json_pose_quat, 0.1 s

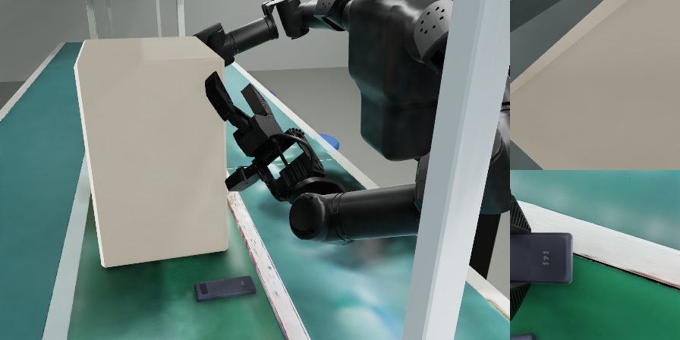R 381 -543 38, -1 -3 -100, 95 31 -2, 47. L 399 92 377, 29 -72 63, 71 60 36, 108. Camera 562 998 566, -22 -90 -38, -97 24 0
{"right": {"position": [0.381, -0.543, 0.038], "rotation": [0.003, 0.588, 0.809, -0.016], "gripper": 0.047}, "left": {"position": [0.399, 0.092, 0.377], "rotation": [0.848, 0.319, 0.289, -0.311], "gripper": 0.108}}

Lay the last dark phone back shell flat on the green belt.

{"right": {"position": [0.393, -0.552, 0.032], "rotation": [0.005, 0.626, 0.779, -0.010], "gripper": 0.002}, "left": {"position": [0.398, 0.092, 0.377], "rotation": [0.848, 0.318, 0.289, -0.311]}}
